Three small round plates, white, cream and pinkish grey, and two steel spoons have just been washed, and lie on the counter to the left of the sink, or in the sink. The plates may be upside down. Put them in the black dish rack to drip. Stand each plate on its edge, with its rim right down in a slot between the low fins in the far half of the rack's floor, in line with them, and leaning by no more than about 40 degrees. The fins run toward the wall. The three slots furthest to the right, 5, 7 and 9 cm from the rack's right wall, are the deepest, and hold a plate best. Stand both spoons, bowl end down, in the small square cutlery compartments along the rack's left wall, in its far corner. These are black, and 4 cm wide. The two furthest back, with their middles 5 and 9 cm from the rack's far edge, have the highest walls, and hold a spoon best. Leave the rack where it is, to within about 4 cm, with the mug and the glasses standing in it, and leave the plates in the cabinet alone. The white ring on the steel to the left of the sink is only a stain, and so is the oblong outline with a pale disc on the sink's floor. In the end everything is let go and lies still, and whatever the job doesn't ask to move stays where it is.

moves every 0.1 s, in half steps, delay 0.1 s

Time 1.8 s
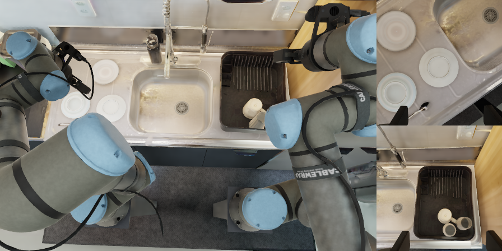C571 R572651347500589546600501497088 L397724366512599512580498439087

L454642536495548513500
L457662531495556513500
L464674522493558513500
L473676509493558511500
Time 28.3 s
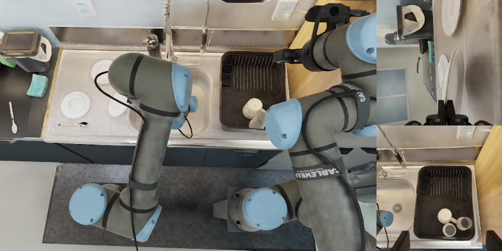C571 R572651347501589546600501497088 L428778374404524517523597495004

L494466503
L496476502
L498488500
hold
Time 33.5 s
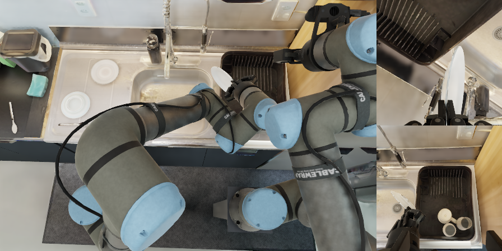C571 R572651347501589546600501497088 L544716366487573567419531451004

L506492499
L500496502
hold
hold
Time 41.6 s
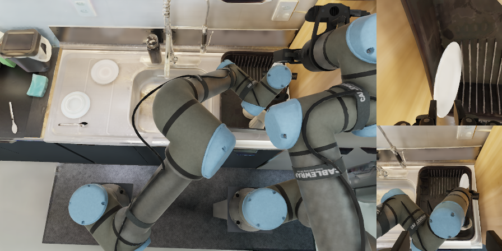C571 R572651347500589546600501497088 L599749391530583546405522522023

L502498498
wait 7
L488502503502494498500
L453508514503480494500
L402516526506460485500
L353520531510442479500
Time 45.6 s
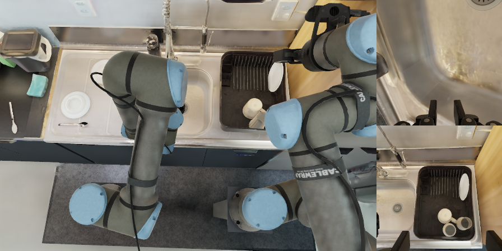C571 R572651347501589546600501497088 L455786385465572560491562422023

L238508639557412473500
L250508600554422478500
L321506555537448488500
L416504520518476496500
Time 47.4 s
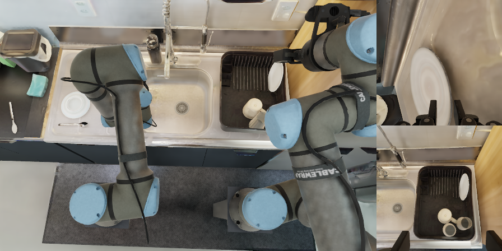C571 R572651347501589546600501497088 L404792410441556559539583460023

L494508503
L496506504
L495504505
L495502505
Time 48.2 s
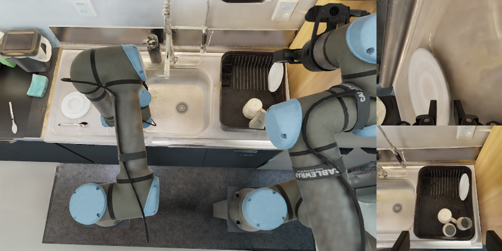C571 R572651347501589546600501497088 L403794411441556559539583460023

L495500507
L495500507
L495500505
L495500505
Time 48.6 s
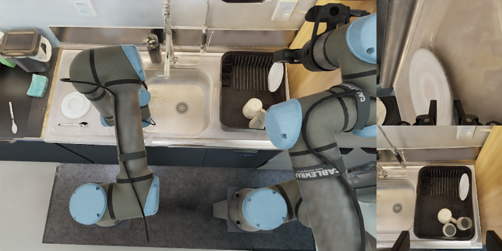C571 R572651347501589546600501497088 L402794412441556559539583460023

L495500505
L495500505
L496500504
L496500502
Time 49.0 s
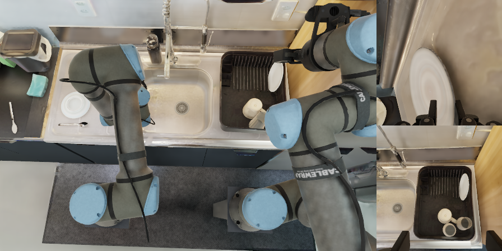C571 R572651347501589546600501497088 L402794413441556559539583460023

hold
hold
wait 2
L500500500500500500476
L500500500500500500476
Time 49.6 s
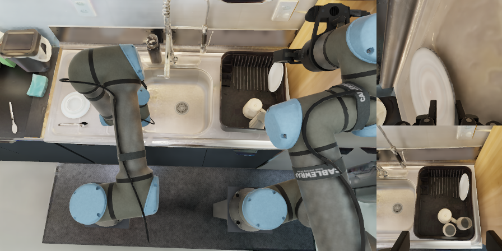C571 R572651347501589546600501497088 L401794413441556559539583460023

L500500500500500500476
L500500500500500500492
L500500500500500500495
L500500500500500500495
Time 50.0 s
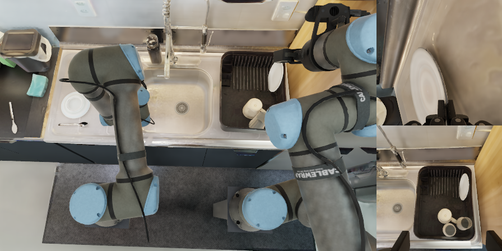C571 R572651347501589546600501497088 L401794413441556559539583460005

L500500500500500500495
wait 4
L500492500
L500484500
L500472500
L500468502
L500464502
L500464502
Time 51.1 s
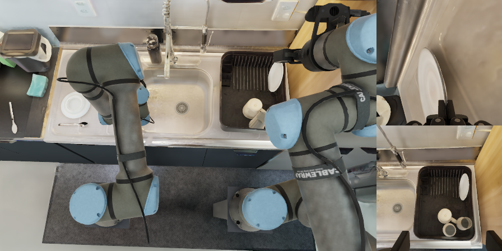C571 R572651347501589546600501497088 L401790413441556558539583460004

L500462500
L500464500
L500474500
L500486502
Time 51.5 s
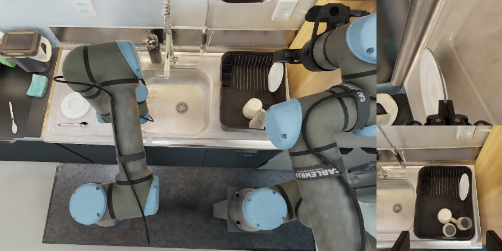C571 R572651347501589546600501497088 L401784413441556558539583460003

L500494502
L500496502
L500496502
L500496502
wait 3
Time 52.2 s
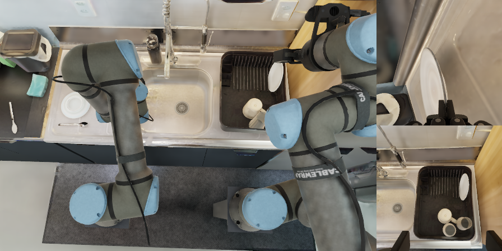C571 R572651347501589546600501497088 L401783413441556559539583460003

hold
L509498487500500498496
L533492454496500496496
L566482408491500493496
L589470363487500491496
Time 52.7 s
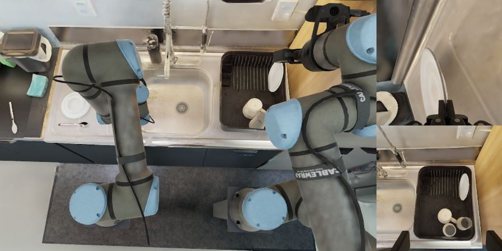C571 R572651347501589546600501497088 L405782408442558558541582459003

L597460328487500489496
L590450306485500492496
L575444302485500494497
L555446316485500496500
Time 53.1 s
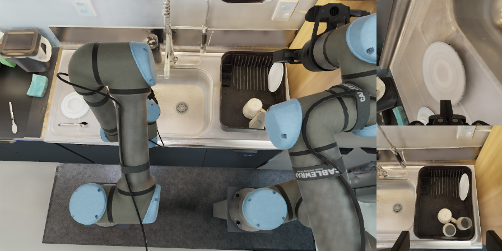C571 R572651347501589546600501497088 L422774376446566552545575452000

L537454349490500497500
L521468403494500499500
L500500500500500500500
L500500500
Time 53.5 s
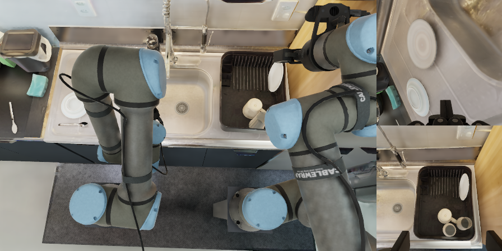C571 R572651347501589546600501497088 L428766352447570548546572448000

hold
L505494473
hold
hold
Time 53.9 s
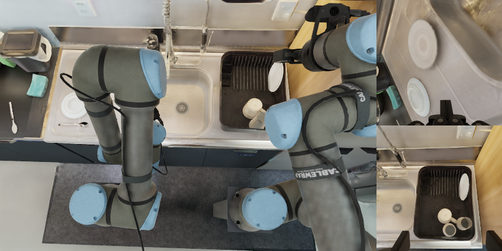C571 R572651347501589546600501497088 L428766352447569549546572448000

hold
L497508510
L492524539502494504500
L485546578507486505500
L479564609511480509500
L474574626513478509500
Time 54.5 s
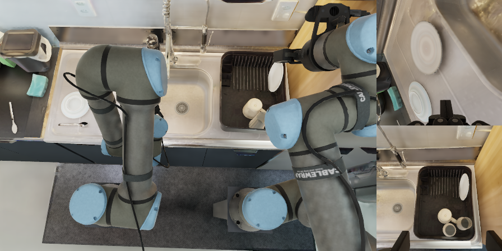C571 R572651347501589546600501497088 L426771362442566548547575453000

L474576626513478511500
L477568613513480511500
L480554591511484509500
L488536556509490505500
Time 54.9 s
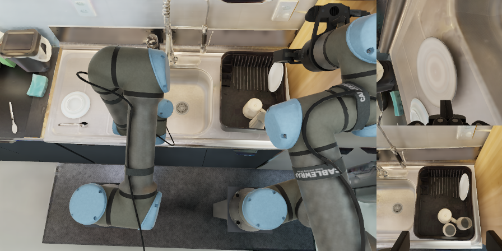C571 R572651347501589546600501497088 L422784385432558545548581467000

L495518523504494502500
L498508502
hold
hold
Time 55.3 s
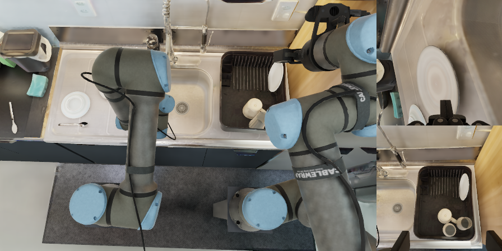C571 R572651347501589546600501497088 L421787390430556544548583471000

hold
L498510502500502500524
L496516502500500500524
L496520504498500500523
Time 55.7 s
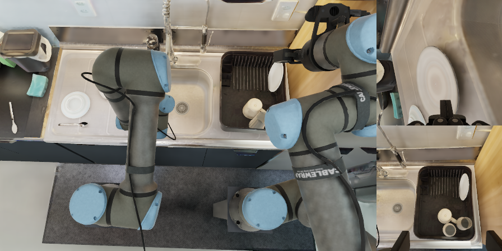C571 R572651347501589546600501497088 L421788390430556544547583471006

L496518502498500500511
L496516502
L494514503
L492512503
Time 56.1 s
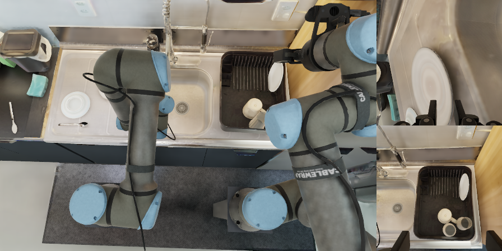C571 R572651347501589546600501497088 L420791390430556544547583470023

L492512503
L494512503
L495510505
L494508503
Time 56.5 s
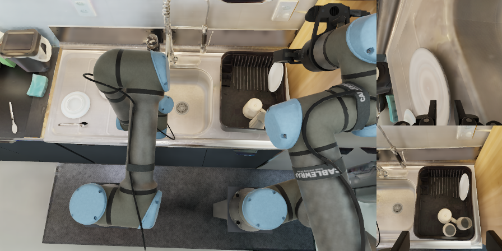C571 R572651347501589546600501497088 L419793391430556544547583470023

L496506502
L496504500
L494502503
L492502503
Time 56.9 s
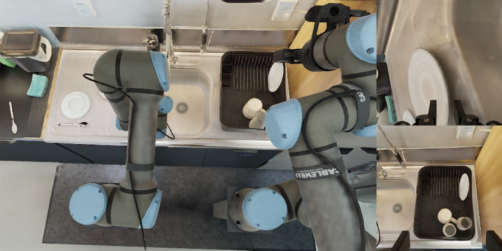C571 R572651347501589546600501497088 L419794392430556544547583470023

L494502503
L494502503
L494502503
L496502500
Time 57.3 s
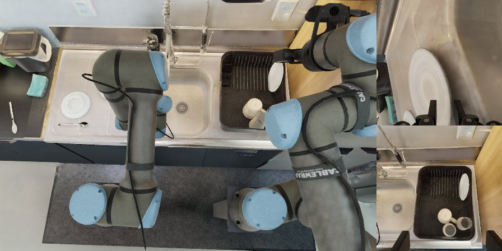C571 R572651347501589546600501497088 L418794392430556544547583470023

L496502500
L496502500
L494502503
L494502503
